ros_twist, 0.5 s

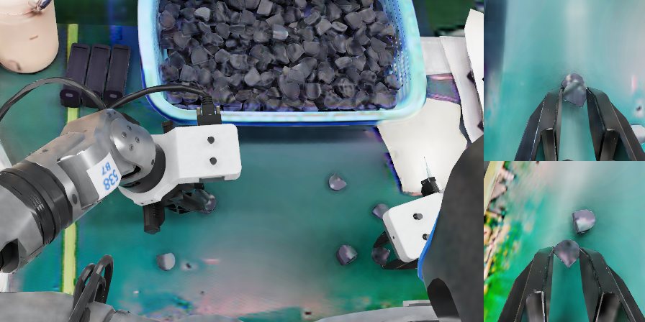R 146 -90 39, -15 47 -87, 96 29 -1, 19. L 213 107 34, -1 -59 -81, -100 -4 4, 18. Camera -4 201 718, 34 -19 -92, -6 -98 18

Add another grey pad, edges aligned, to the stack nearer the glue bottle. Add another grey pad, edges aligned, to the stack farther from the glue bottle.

right_twist: {linear: {x: 0.001, y: 0.005, z: -0.001}, angular: {x: 0.01, y: 0.01, z: -0.47}}
right_gripper: {position: 0.006}
left_twist: {linear: {x: -0.002, y: 0.012, z: 0.001}, angular: {x: 0.00, y: 0.00, z: -0.09}}
left_gripper: {position: 0.006}
